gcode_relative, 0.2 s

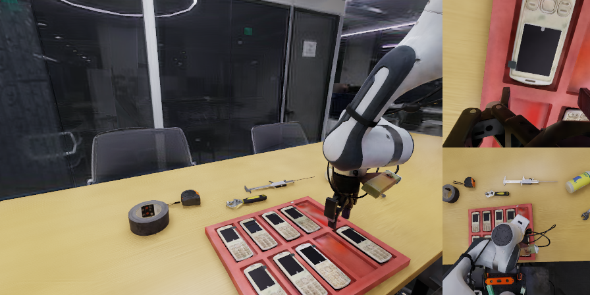R 415 -103 50, -3 -1 -100, -17 98 0, 73. Camera 67 458 473, 86 -40 -31, -42 -91 0

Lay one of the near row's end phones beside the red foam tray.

G91 G1 X-24.8 Y-12.4 Z-14.2 A-0.3 B-0.2 C-2.3 S73.4
